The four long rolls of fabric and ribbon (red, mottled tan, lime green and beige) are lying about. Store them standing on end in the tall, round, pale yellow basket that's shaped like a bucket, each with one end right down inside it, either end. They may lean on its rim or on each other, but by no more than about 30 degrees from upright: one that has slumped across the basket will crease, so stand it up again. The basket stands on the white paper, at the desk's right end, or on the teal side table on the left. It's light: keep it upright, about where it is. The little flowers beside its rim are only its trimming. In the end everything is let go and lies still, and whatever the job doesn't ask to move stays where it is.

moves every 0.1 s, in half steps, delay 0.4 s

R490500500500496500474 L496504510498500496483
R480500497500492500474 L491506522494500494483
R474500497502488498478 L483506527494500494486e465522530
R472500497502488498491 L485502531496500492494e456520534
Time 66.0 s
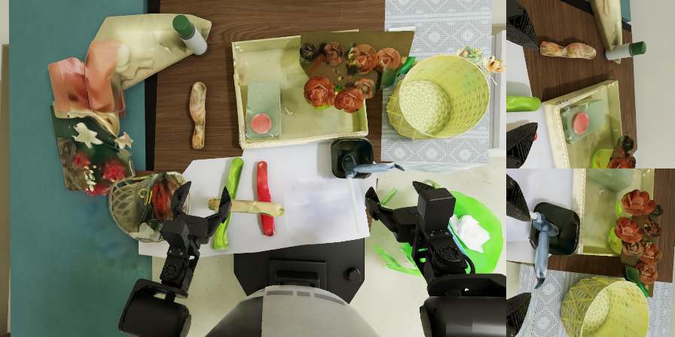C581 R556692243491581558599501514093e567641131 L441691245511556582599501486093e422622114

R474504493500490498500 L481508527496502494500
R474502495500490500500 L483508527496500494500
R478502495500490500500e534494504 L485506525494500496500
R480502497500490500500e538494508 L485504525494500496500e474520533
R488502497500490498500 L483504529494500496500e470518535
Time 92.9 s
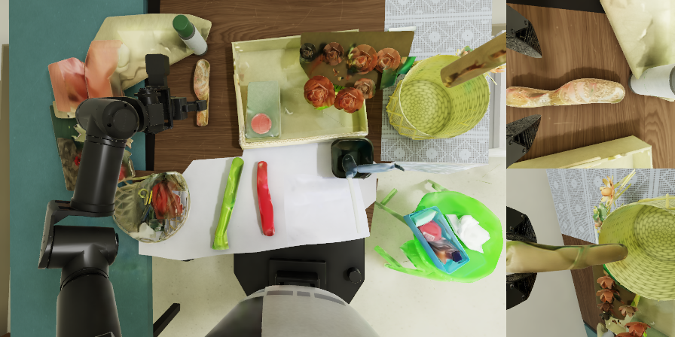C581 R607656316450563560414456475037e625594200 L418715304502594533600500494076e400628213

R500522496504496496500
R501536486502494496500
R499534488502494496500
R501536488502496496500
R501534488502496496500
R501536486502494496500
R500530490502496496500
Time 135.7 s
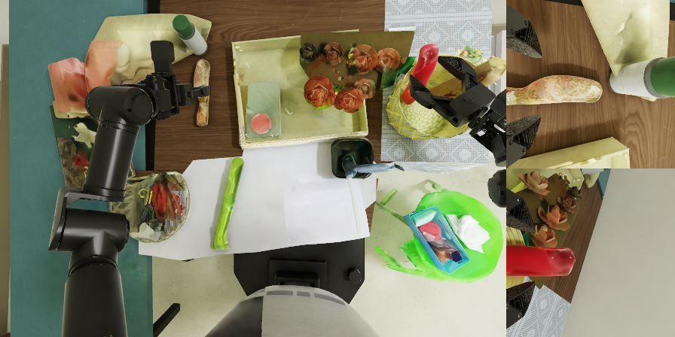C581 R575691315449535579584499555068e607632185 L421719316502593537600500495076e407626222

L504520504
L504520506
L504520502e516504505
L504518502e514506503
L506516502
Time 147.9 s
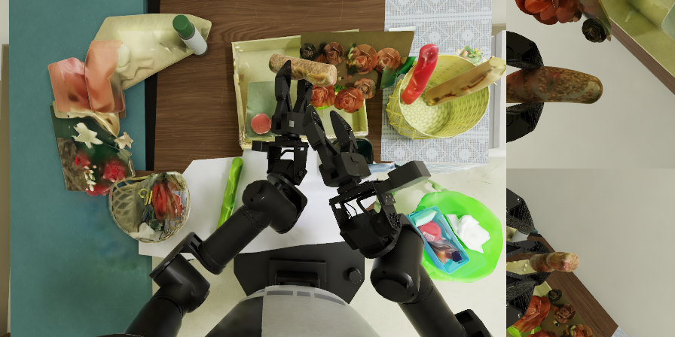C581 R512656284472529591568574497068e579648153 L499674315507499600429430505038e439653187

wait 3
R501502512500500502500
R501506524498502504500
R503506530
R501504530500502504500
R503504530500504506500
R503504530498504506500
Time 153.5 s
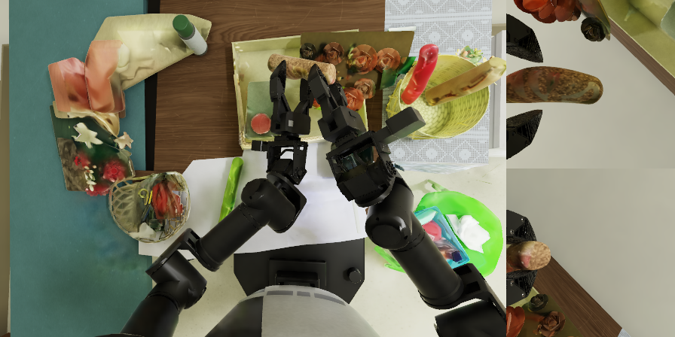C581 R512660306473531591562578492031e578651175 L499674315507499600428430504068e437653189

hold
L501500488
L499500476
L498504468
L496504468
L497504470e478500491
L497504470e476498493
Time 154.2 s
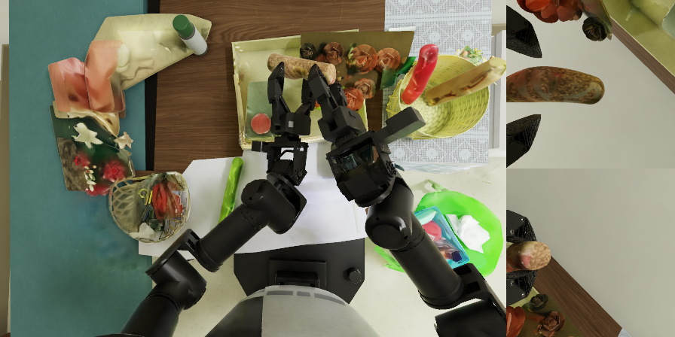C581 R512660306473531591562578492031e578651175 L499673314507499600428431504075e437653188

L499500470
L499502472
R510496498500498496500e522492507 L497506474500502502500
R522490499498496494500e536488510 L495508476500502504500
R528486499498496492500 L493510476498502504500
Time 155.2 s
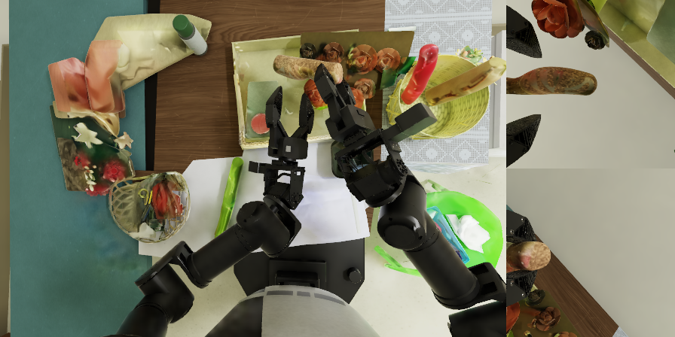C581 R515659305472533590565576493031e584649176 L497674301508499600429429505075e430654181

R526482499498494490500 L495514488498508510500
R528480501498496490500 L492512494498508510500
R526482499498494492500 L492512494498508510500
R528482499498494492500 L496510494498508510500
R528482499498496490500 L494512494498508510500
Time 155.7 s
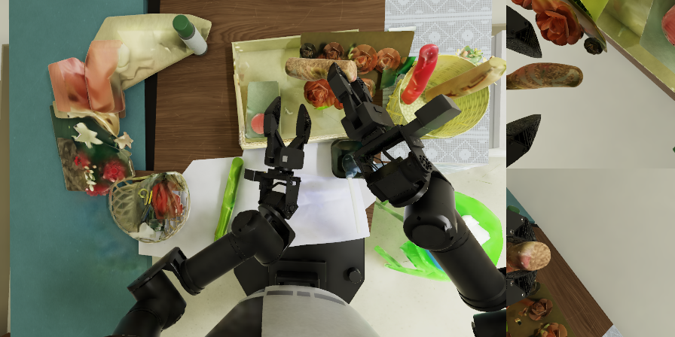C581 R522656305470537588571570495031e593644178 L496676295512501599432427509075e425653178

R520484501500496492500 L496508496498506506500
R520486501500496492500 L496508496498506508500
R524486497498496492500e518484503 L496508494498508508500
R526482497498496490500 L494508494498508510500
R528482499498494490500 L494508494498508510500
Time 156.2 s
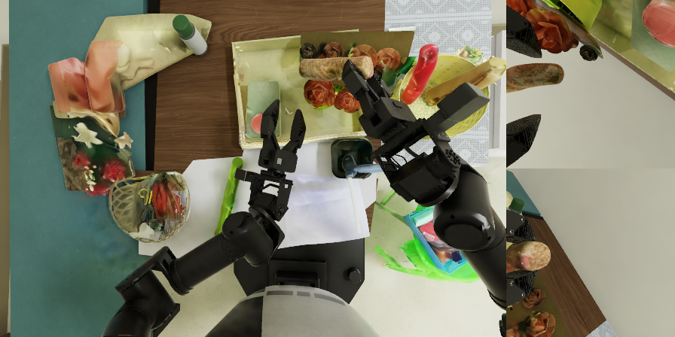C581 R529652304469541586577564497031e601639180 L495679293519504598439422515075e419651178

R528484499498494490500 L496508494498508508500
R528482499498496490500 L494510496498508510500
R520486499498496492500 L496506496498508508500
R522486499498496492500 L496506496498508506500
R524488497498496492500 L496508496498508508500
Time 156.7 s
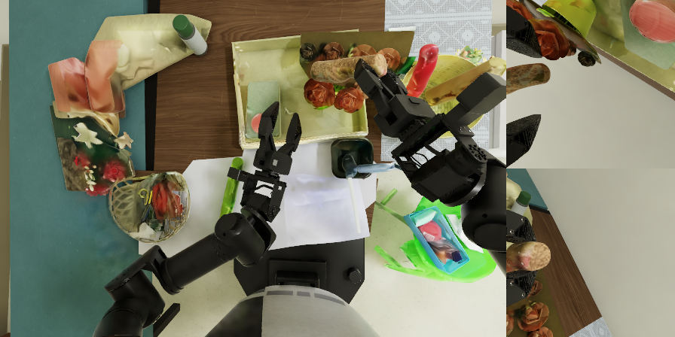C581 R535649303468545583582558500031e607634181 L494681291525508596446418521075e414649179

R528486497498496490500 L496508494498508510500
R528486495498494490500 L496508494500508510500
R528484497498496490500 L494510494498508508500
R528486497498496490500e516478503 L494510494498508508500
R522488497498496492500 L496506496498506508500
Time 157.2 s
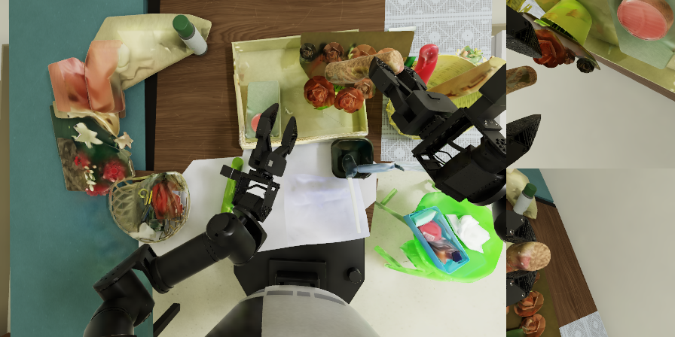C581 R541646303469550581586551502031e613627183 L493683290531512594454415526075e409647180

R524490499498496494500 L498506496498506508500
R528494497496496492500 L496506496498508508500
R534496496496496490500 L492508494498508510500
R532494496498496490500 L494508494500508510500
R532496496498496490500 L496508494498508508500
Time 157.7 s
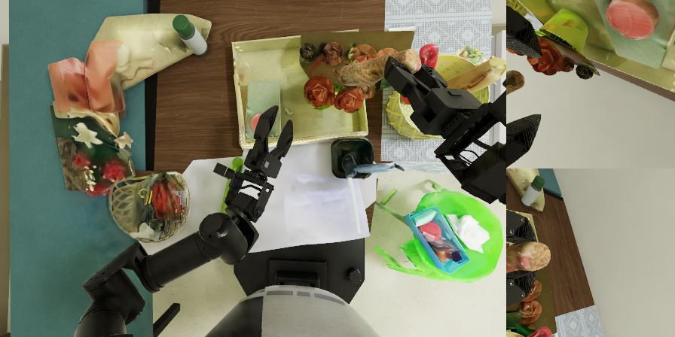C581 R547644301469554578590544505031e618621183 L492685289536516592461413530075e405645181

R530500493496496490500 L494510494498508508500
R526500495496498492500 L494506496498508508500
R526504495496498492500 L496508494498508508500
R528510493496496492500 L496506496500508508500
R530512493496496490500 L496508494498508508500
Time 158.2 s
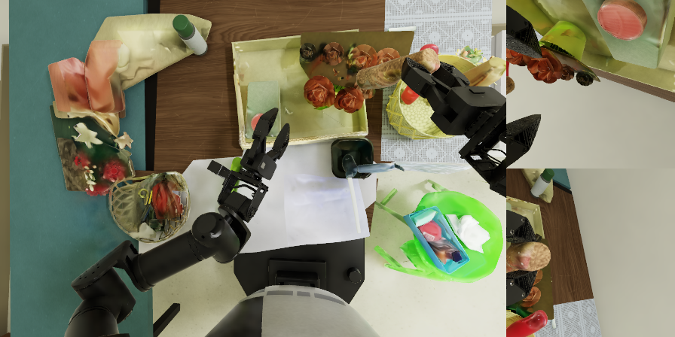C581 R554642300470558576593536508031e622613183 L491686287541520589470411534075e400642182

R530514493496496490500 L494508494498508510500
R530512493496496490500 L494506494498508510500
R532512492496498490500 L494508494498508508500
R526510493496498492500 L496506494500506506500
R524516495496498492500 L494508494498506508500
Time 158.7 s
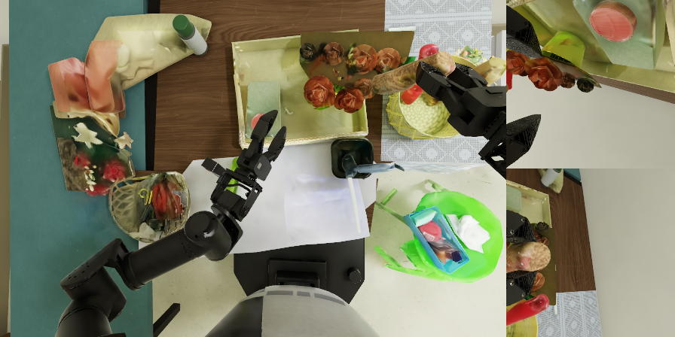C581 R560643298472562573595529511031e625607182 L490688286546525585479410538075e397639184

R524520495496496492500 L496510494498508508500
R524524495496496492500 L494506496500508508500
R526524495496498490500e500500498 L492508494498508510500
R526524493496498490500e500500498 L492510494498508510500
R524520495496498492500 L496506494498508508500e492494498
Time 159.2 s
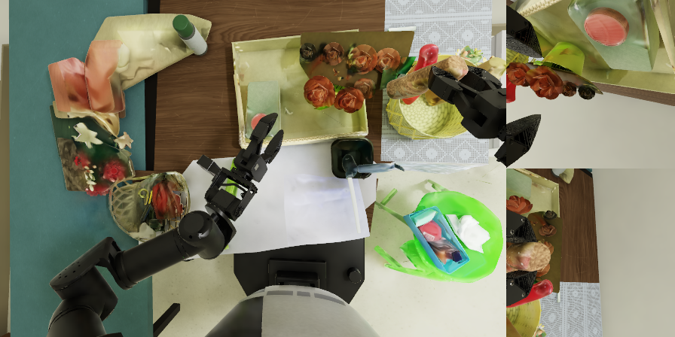C581 R566646297475566571597522513031e627602181 L490690284550530582488409540075e394636185

R524522495496496492500 L494508494498508508500e492494496
R516514497 L492504498
R508508498 L488510493498508510500
R502504500 L487516483495516518500
L485514487495516518500
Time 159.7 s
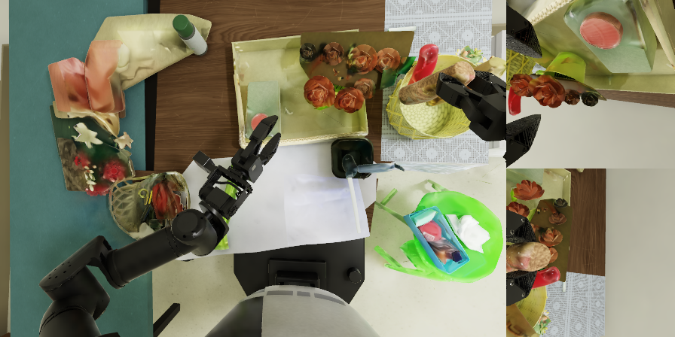C581 R572651296478570568598514516031e628601181 L489692282553535577498410543075e391634186

L487512485495518518500
L487514481495520520500
L485512485497516518500
L485512485497516518500
L485514481495518520500
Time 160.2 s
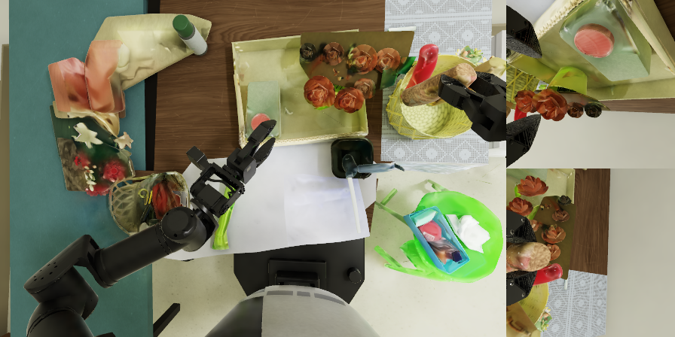C581 R573652295479571567598513517031e628600181 L486695279557544569513412545075e387629187

L483512485495516518500
L483512485495518518500
L481512481495518518500
L479512485497516518500
L481512483497516518500
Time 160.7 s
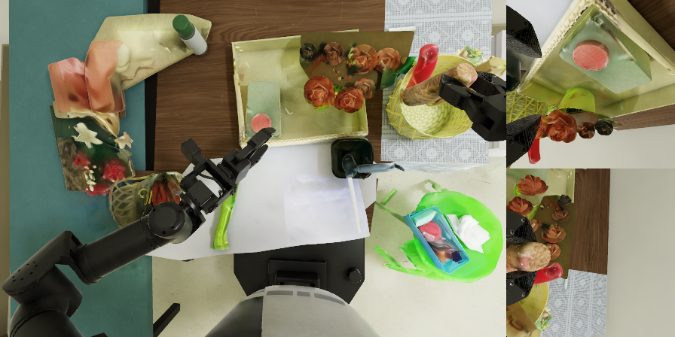C581 R573652295479571567598513517031e628600181 L483699274559556558534418545075e383623190

L481512481495518518500
L479512483495518518500
L477510485495516520500
L477512483495516520500
L479508483497518518500
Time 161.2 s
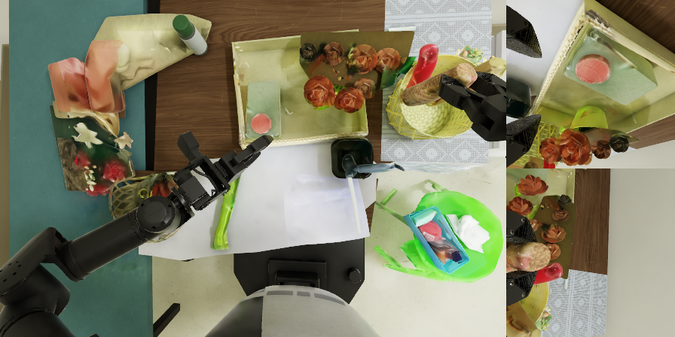C581 R573652295479571567598513517031e628600181 L479702268558568545554426541075e380619193

L486506491500510510500
L482506493498510510500
L479510483495514516500
L475508485497516518500
L484506489497510512500
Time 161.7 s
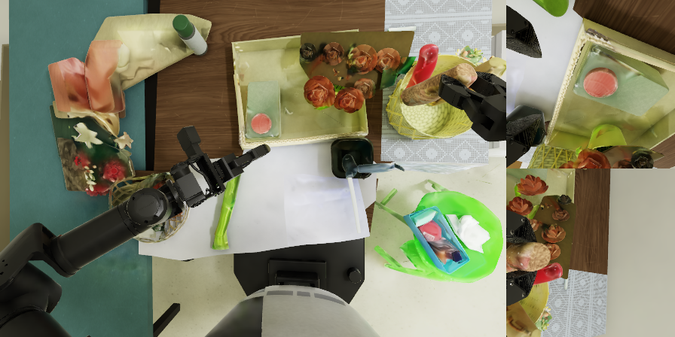C581 R573652295479571567598513517031e628600181 L475704263553578534570437534075e379615195

L482506491497510512500
L479508485497514514500
L477508483497516516500e502502502
L480506489497510512500
L484504491498508510500
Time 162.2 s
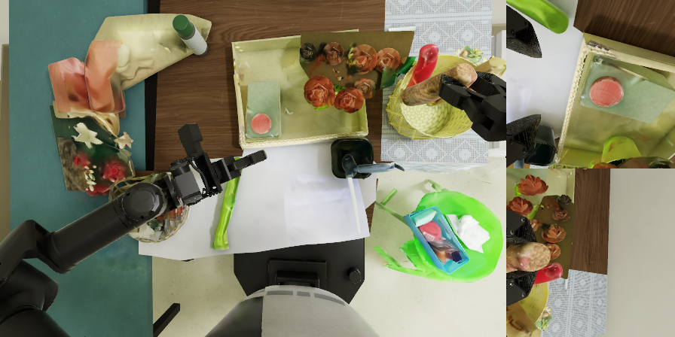C581 R573652295479571567598513517031e628600181 L472705259548584525580447527075e378613197

L481506485497514514500
L479504483497516516500
L484504489497512512500
L487504487497512512500
L481504483497514514500
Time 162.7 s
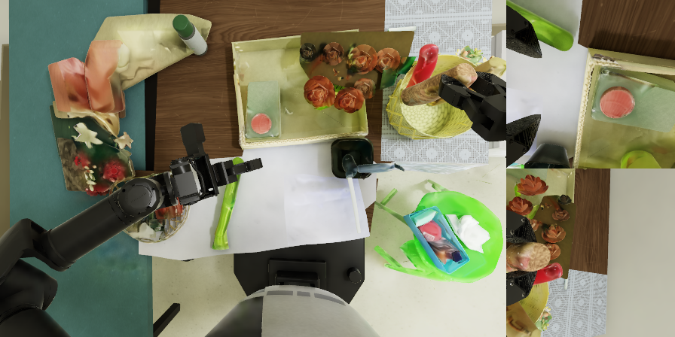C581 R573652295479571567598513517031e628600181 L467707254540590517588457518075e378613198

L481504483497514514500
L485504485497512512500
L485504485497512512500
L481504483497514514500
L479504483497514514500
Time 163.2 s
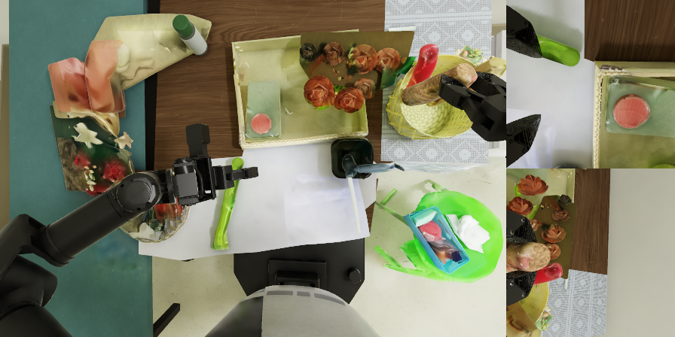C581 R573652295479571567598513517031e628600181 L462708249530595510595469507075e379612200

L481504483497512512500
L481506483497512512500
L483504485499512512500
L485504487500512510500
L487502485498510508500
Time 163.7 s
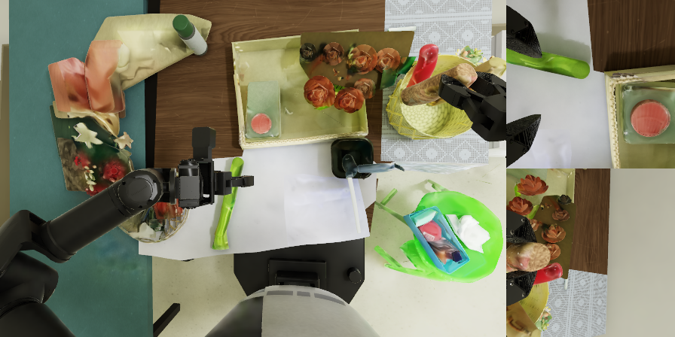C581 R573652295479571567598513517031e628600181 L457709244520598504598480496075e380612202

L487504487498508508500
L490504492500508506500
L492506494500506506500
L492506494500506506500
L492506494500506504500
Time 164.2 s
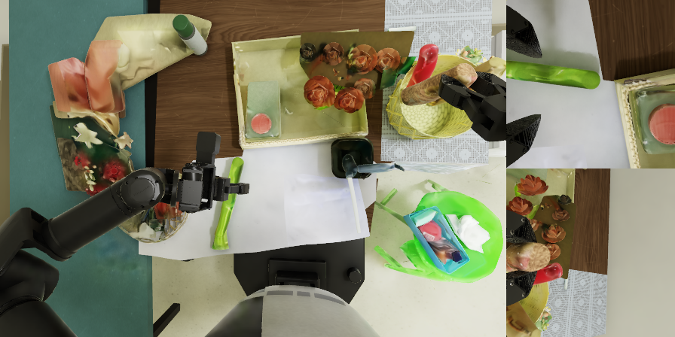C581 R573652295479571567598513517031e628600181 L452710240511599501599489487075e380612203

L490508496500504504500
L492508496500502504500
L492506496500504506500
L494506494498504504500
L494506496498504504500
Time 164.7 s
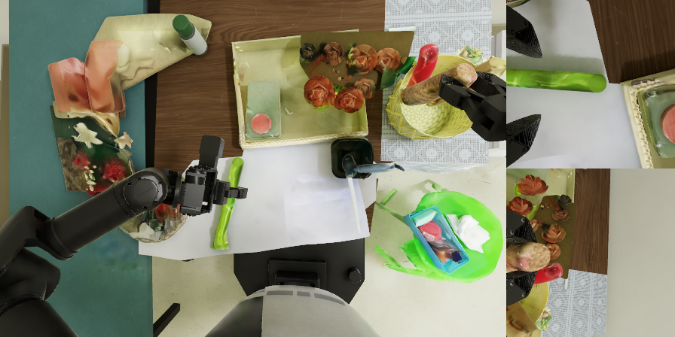C581 R573652295479571567598513517031e628600181 L450711238507600500598493481075e381612203

L492506498
L494506496500504504500
L492508496
L494508496500504504500
L494508496
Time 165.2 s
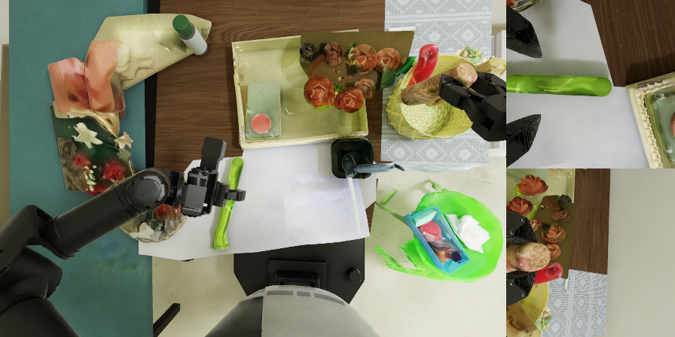C581 R573652295479571567598513517031e628600181 L448712236504600499598496478075e381613204

L494506494500504504500
L496504496
hold
hold
hold
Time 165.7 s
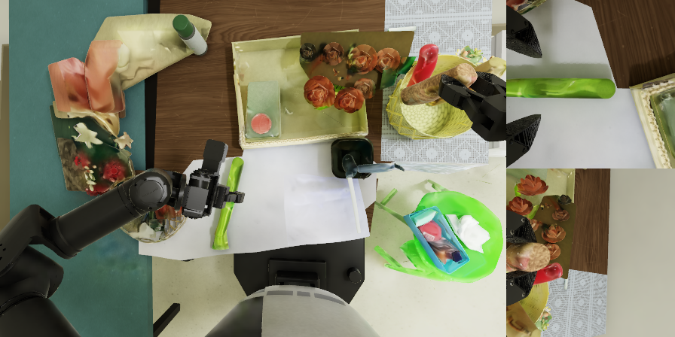C581 R573652295479571567598513517031e628600181 L447713235501600499597499475075e381613204

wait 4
R498512498498498496507
R498524496498494492500
R496528496498492492500
R494530496498494492500
R494528498500494492500
R492530498500492492500
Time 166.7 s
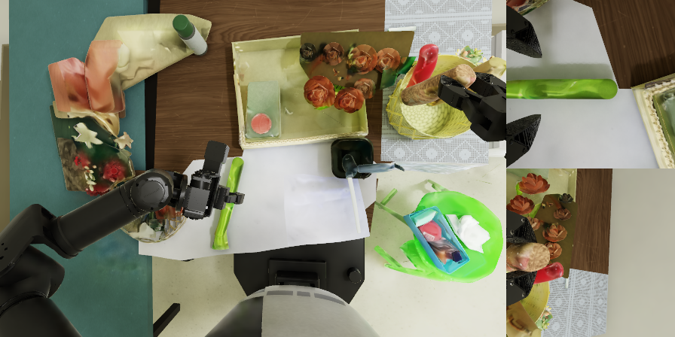C581 R573654295480572567598511518031e628600181 L446714235500600499597500474075e382614204

R494518496498494494500
R494518496498496496500
R496520498500494494500
R494530494498492492500
R494530496498492492500
